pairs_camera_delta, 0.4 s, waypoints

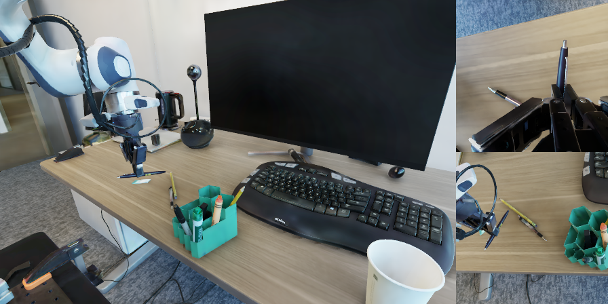R -252 56 687, 12 97 22, -66 -9 75, 10. Camera 388, -4 -92 -38

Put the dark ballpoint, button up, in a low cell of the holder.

position x=+46 y=-35 z=-75 rotation rx=-22.5 ry=-19.1 rz=-1.0 grip=-10
